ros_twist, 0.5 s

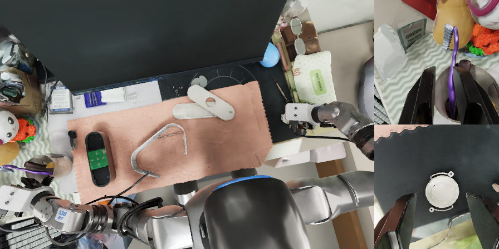R 166 -293 29, 8 25 -97, 95 -30 0, 47. L 153 515 167, 49 75 -45, 80 -59 -10, 17. Camera 162 64 743, 8 -2 -100, -22 -98 0

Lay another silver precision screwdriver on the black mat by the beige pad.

right_twist: {linear: {x: 0.000, y: 0.002, z: 0.016}, angular: {x: 0.00, y: 0.00, z: 0.00}}
right_gripper: {position: 0.017}
left_twist: {linear: {x: 0.000, y: 0.000, z: 0.000}, angular: {x: 0.00, y: 0.00, z: 0.00}}
left_gripper: {position: 0.017}
